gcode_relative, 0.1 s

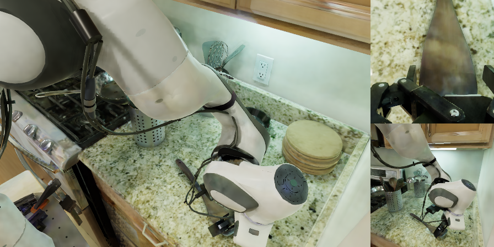R 424 -319 17, 10 33 -94, 96 -30 0, 88. Camera 77 -473 706, 55 50 -67, 67 -74 0

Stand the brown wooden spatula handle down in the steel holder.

G91 G1 X0.0 Y0.0 Z0.0 A0.2 B0.3 C0.1 S88.0
